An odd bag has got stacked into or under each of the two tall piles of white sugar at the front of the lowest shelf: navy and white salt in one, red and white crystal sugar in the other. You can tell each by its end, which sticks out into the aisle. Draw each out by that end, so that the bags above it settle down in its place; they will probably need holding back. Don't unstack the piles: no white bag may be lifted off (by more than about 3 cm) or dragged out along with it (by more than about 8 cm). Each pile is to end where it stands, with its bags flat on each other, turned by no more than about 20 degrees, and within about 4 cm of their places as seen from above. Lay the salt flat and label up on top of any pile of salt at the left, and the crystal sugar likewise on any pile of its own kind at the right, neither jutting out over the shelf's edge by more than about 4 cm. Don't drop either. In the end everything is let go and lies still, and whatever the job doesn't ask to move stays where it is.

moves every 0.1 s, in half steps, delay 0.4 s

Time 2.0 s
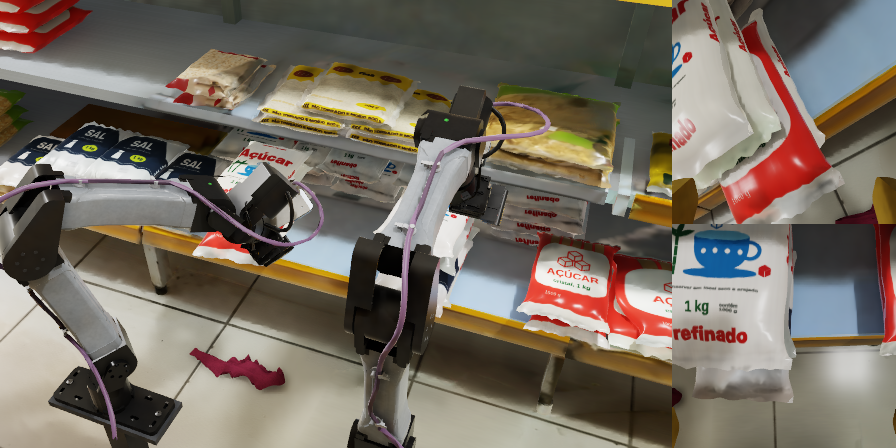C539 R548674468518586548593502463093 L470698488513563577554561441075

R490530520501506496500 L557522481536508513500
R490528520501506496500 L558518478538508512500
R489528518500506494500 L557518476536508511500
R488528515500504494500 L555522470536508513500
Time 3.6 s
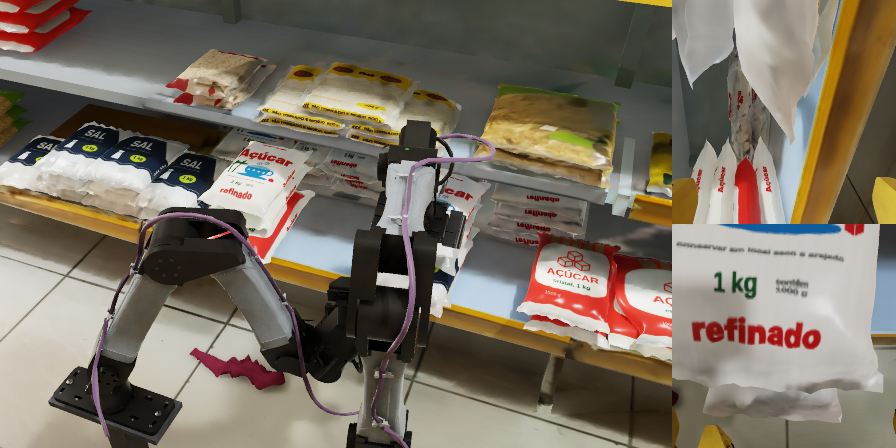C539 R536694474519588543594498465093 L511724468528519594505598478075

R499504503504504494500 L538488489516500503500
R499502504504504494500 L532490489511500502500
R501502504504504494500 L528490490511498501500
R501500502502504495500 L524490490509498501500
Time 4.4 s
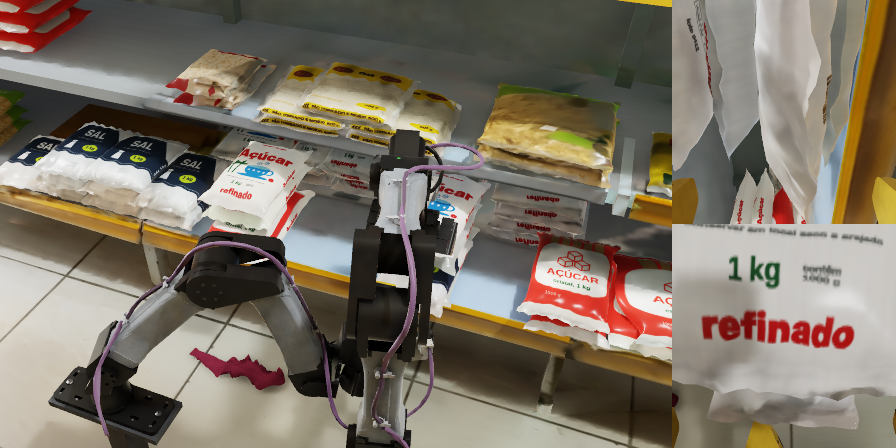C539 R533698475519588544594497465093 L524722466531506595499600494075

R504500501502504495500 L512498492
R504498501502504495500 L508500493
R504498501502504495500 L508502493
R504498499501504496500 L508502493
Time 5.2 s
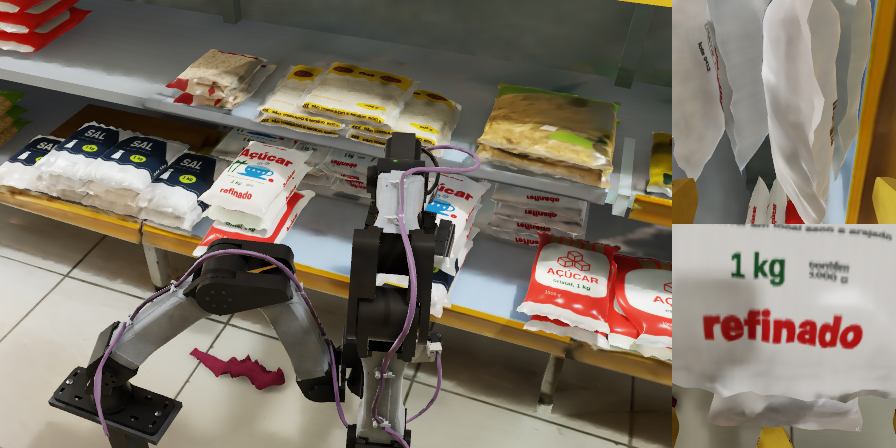C539 R533699475521588544593496464093 L527721465531502595496600499075

hold
hold
hold
hold
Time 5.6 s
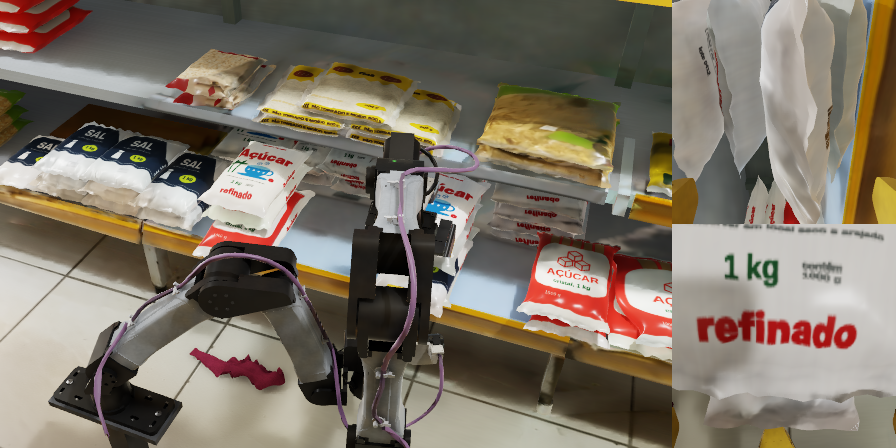C539 R533699475523587543593495463093 L527722464531502595497600499075

R503516508 L508506518
R505536515 L514512535
R509552520 L519512550
R510564522 L521512562
R510562524 L520506565
R511558526 L525506559499506504500
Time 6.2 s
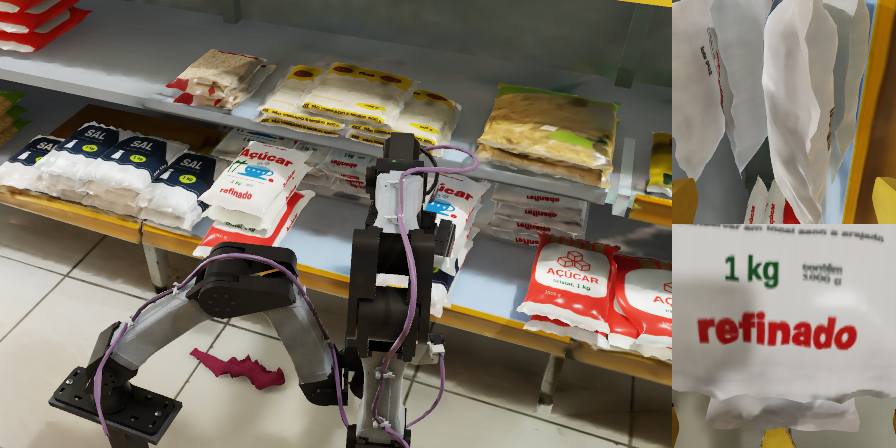C539 R533699475523587544593495462093 L528722464530502595497600499075

R509550526 L524508547500508506500
R507540527 L524510538498510507500
R509524526506498500500 L517512526499508509460
R508518525506498500500 L512512517499508509460
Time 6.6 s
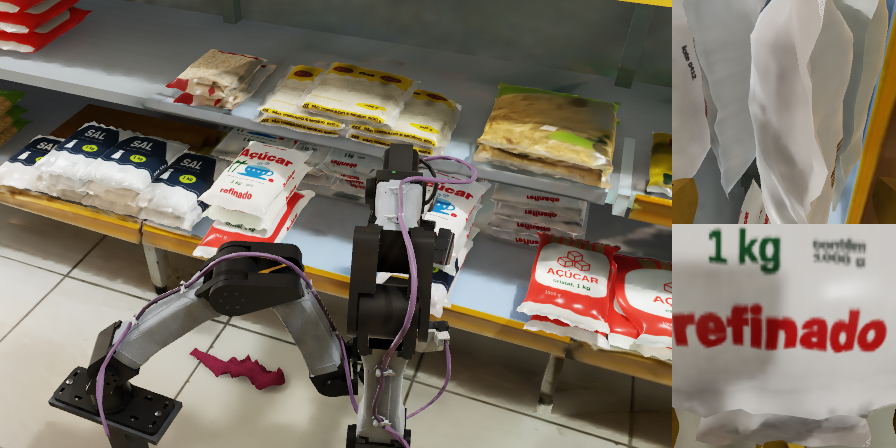C539 R534705476523587544592495462093 L530722471528501596500600499075

R508516523 L508512512498506507460
R507514521 L508508510499506504464
R506514519 L508508510499506504466
R505514515 L508508510499506504466
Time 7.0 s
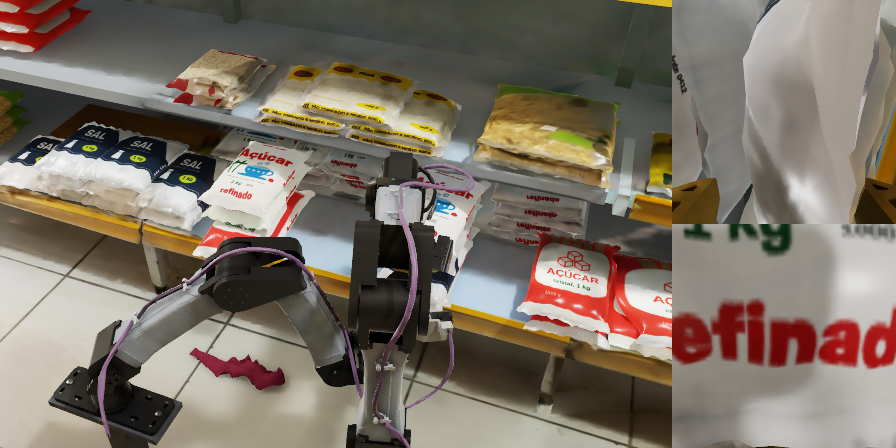C539 R534710477523588542592494462093 L532722477529501596499600499046

R505508509 L508508510499506504466
R504504505 L508508510499506504490
R504504505 L507506508499506504490
R501502504 L505492496499504498490
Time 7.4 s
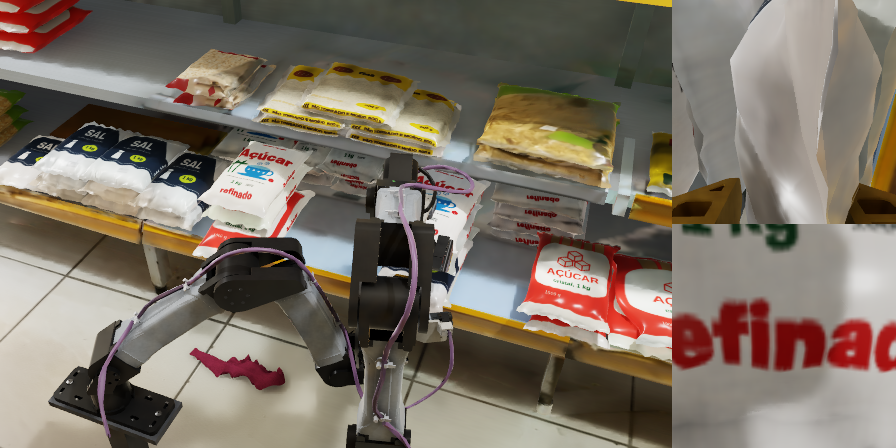C539 R534711479523587544592494462093 L532722477529501596499600499035

R501500504 L504478486499504492490
R500496506503500501500 L500466477499502485490
R501492510504502501500 L499452466499502479490
R503488514 L498440456500502475490
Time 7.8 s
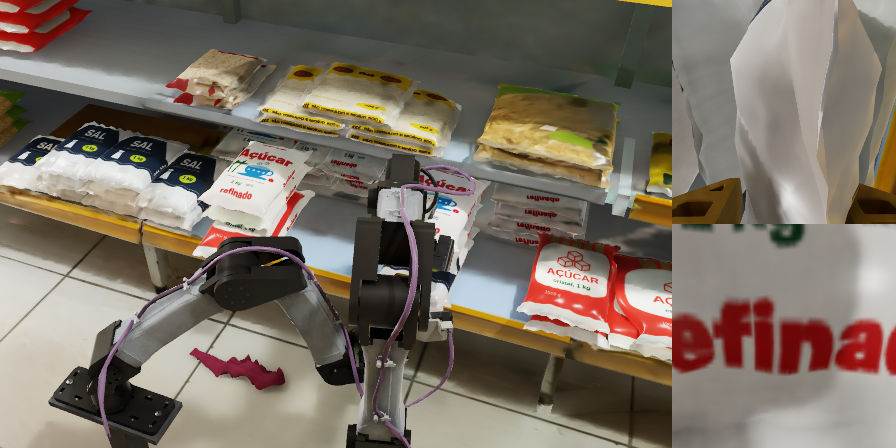C539 R535711480523587545593495463093 L533722477530501595499600499035

R503484516508502499500 L492430452498500471490
R504482518508502499500 L488424441497500467490
R504478518508502499500 L484418427497500465490
R504476518508502499500 L477420415495500468490
R503472516508502499500 L475420401493500468490
R503472514506502500500 L469420392493500468490
R502472512506502500500 L467420386492500469490
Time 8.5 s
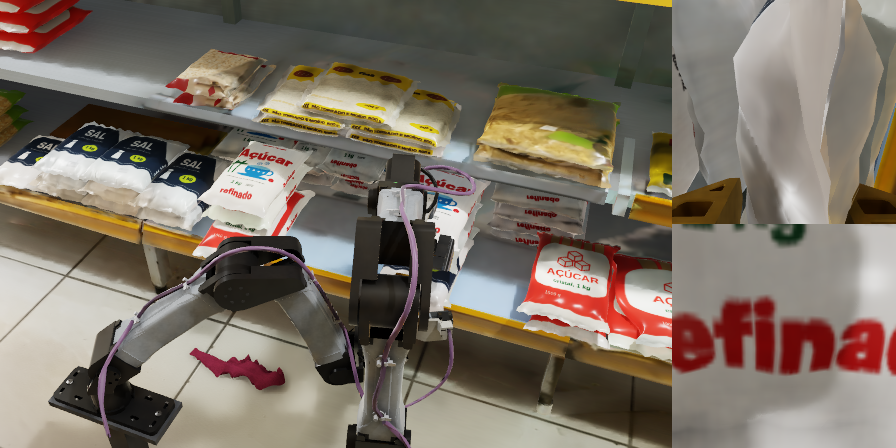C539 R535712480523586545593495463093 L533722477531501595500600499035

R501472508 L462420384492504469490
R499474504503500501500 L459418385490506472490
R497478499 L448416385490508472490
R493482492498500501500 L440414387490510472490
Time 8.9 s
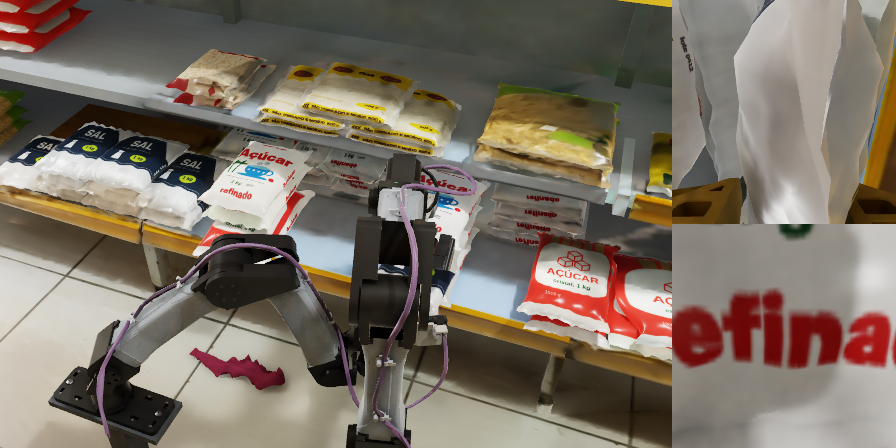C539 R535711480523586546593495463093 L530722473530504595499600497035

R492484488 L431410399488516472490
R490484484496500501500 L426406413488518472490
R489486480 L422402425489520474490
R488486479494500502500 L422400432492520475490
